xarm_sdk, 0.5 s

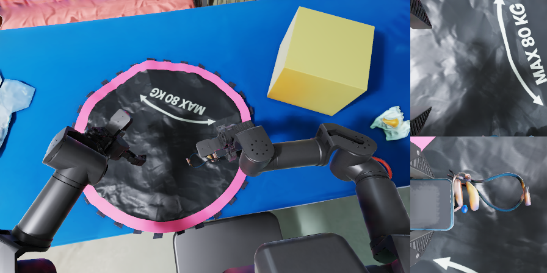R 434 0 68, 11 2 -99, 97 20 11, 77. L 461 329 128, 18 -25 -95, -81 -59 0, 108. Camera 191 143 1004, 29 -8 -95, -16 -99 3
right.set_servo_cartesian([433.6, -0.4, 68.5, 173.7, 0.0, 101.5])
right.set_gripper_position(609)
left.set_servo_cartesian([461.2, 328.8, 128.2, -179.9, -18.0, -53.7])
left.set_gripper_position(850)

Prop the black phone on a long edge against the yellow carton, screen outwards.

right.set_servo_cartesian([444.9, -65.9, 89.5, 159.9, -1.6, 101.2])
right.set_gripper_position(472)
left.set_servo_cartesian([461.1, 328.6, 128.2, -179.9, -18.0, -53.8])
left.set_gripper_position(846)
